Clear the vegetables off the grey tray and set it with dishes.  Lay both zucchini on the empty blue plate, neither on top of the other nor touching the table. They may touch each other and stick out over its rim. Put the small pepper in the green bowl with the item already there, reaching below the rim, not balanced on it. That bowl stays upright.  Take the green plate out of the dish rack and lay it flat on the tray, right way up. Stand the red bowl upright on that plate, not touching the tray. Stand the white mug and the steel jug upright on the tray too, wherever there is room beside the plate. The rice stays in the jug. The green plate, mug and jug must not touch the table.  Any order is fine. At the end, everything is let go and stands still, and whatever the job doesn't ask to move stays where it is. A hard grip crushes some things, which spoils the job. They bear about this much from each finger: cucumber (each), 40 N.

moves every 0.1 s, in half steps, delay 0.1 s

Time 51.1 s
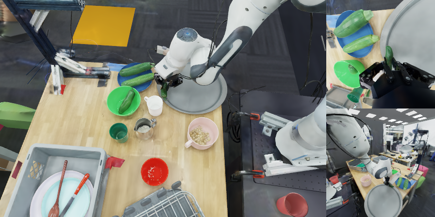C563 R499711390478597500597522494025e594571371

R482372473505484490490
R466414461505480487490
R450448459505478487490
R436472464503478489490
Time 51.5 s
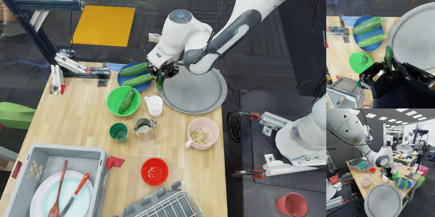C563 R493695386482598501598518503025e597564366

R426486468502478490490
R418498468499478490490
R412506470497480491490
R410512472499480493490
